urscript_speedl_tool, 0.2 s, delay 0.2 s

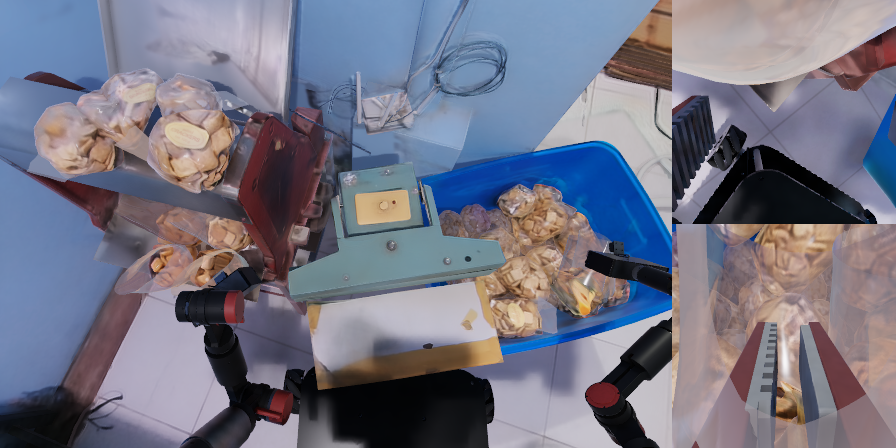R 671 1072 307, -7 85 52, 98 15 -12, 8. L -250 935 188, 5 96 28, 81 -20 56, 70. Camera 895, -3 94 35, 100 3 0

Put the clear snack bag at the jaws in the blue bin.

speedl(in_tool([-0.005, 0.006, 0.008, 0.00, 0.00, 0.00]), a=5) # right
rq_move(247) # right
speedl(in_tool([0.000, 0.000, 0.000, 0.00, 0.00, 0.00]), a=5) # left
rq_move(0) # left
